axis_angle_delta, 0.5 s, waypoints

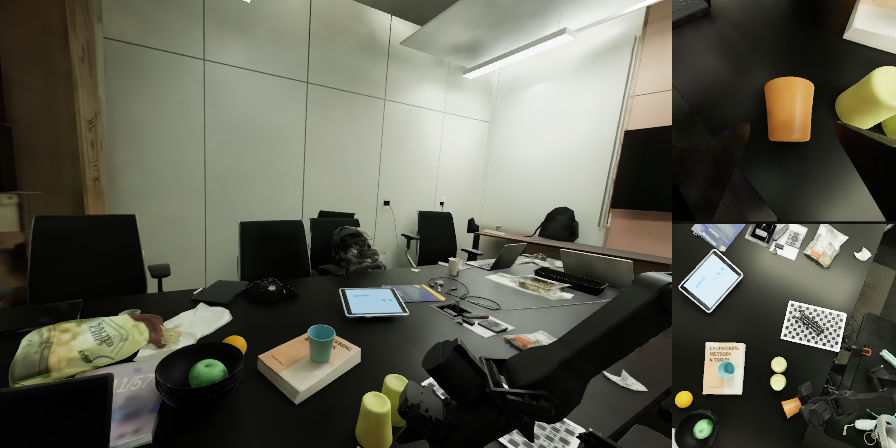R 255 255 91, 47 46 -76, 71 -70 1, 86. Camera -30 534 518, 89 -44 -13, -44 -90 6

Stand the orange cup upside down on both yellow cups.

position: 1.1 1.1 -2.9; rotation: 0.60 0.51 -0.62 0.4
